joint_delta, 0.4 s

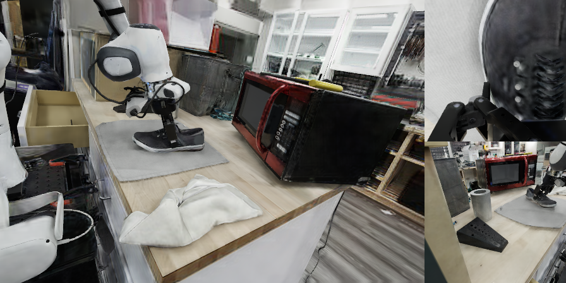R joints 25 -3 -34 -159 25 176 -16, 456 -94 34, 34 1 -94, 31 94 13, 76. Camera 134 -662 310, 61 70 -37, 78 -60 18

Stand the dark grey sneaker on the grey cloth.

R512517494516512512500459
